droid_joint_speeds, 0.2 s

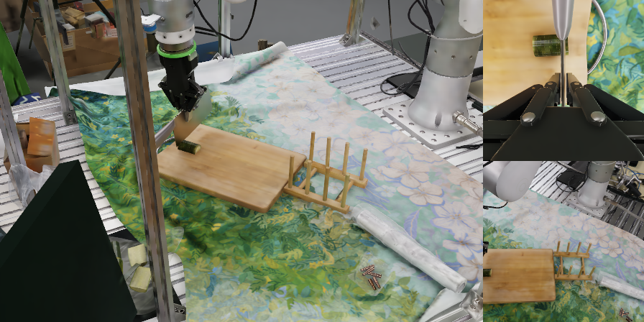R joints 0 -40 -6 81 1 27 -39, 682 -180 103, -8 -5 -100, 54 -84 -1, 5. Camera 1102 989 845, -36 -73 -58, -90 44 0

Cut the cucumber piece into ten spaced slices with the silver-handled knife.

[0.00, 0.00, 0.00, 0.00, 0.00, 0.00, 0.00, 1.00]
